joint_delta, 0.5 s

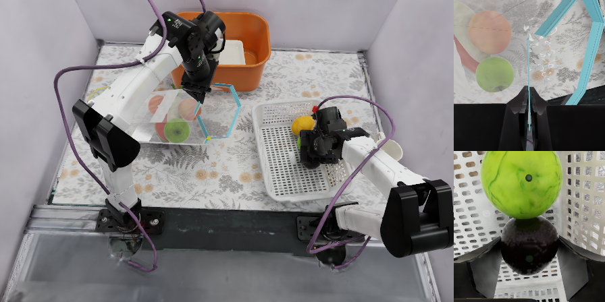R joints 12 68 36 -35 4 11, 221 -264 45, 39 1 -92, 2 -100 0, 62. L joints -36 107 121 -86 -4 -18, 298 95 243, 29 -13 -95, -30 -95 4, 1. Camera -180 20 853, 46 0 -89, 4 -100 2

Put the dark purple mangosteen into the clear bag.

R459430644332387435460 L500500500500500500499
